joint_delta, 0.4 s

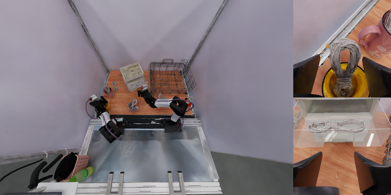R joints 56 95 46 43 31 3, 333 27 174, 91 41 -10, 41 -91 0, 61. L joints 40 49 12 17 6 -2, 242 477 107, 79 51 -34, 57 -82 8, 82. Camera -164 3 936, 47 -4 -88, -4 -100 2

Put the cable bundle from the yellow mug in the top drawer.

R500500500500500500499 L500518488555521517496
